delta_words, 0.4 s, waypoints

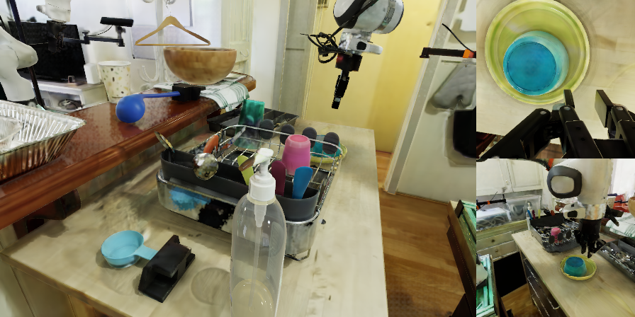R 338 240 917, -13 99 -8, 30 12 95, 26. Camera 390, 2 44 90, 100 -3 0

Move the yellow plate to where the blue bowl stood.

R left 5 down 97 away 14 tipnear 11 cw 13 tipright 2
